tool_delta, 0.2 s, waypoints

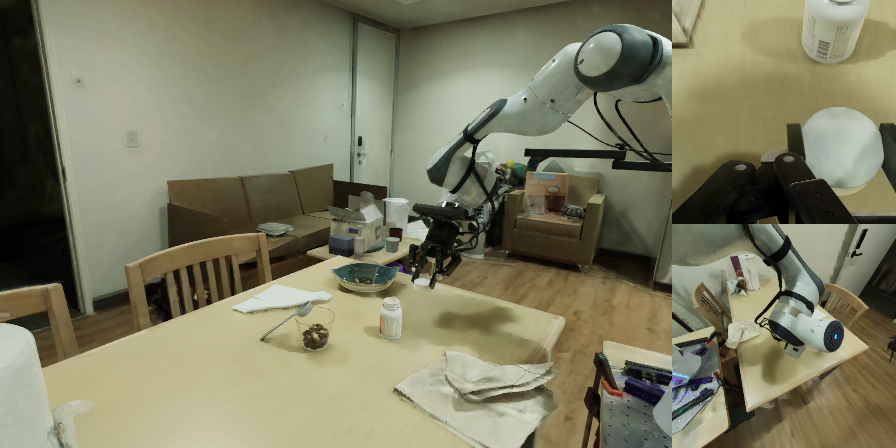R 225 374 912, -43 72 -55, -79 0 61, 44. Camera 469, 0 24 97, 100 -1 0

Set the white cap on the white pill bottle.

R528511524499538500460
